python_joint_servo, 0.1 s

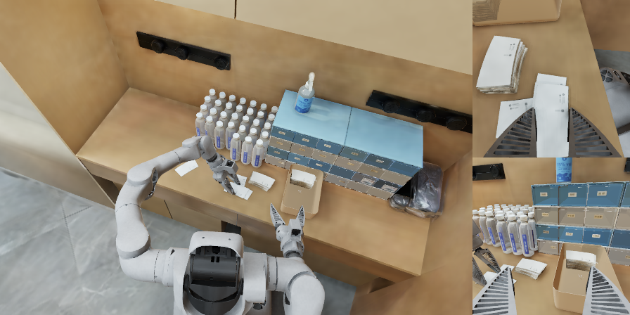R joints -128 4 8 -163 6 -16 6, 338 -255 202, 93 1 -36, 0 -100 -3, 119. L joints -20 26 91 -66 -23 10 -65, 504 -31 25, -18 -47 -87, -94 34 1, 52. Camera -166 -39 1351, 54 1 -84, 6 -100 3
right.servo_j([-2.233, 0.063, 0.132, -2.846, 0.107, -0.284, 0.100])
right.gripper.move(0.119)
left.servo_j([-0.345, 0.461, 1.594, -1.150, -0.395, 0.169, -1.130])
left.gripper.move(0.052)

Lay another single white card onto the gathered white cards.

left.servo_j([-0.356, 0.459, 1.606, -1.145, -0.410, 0.164, -1.118])
left.gripper.move(0.049)
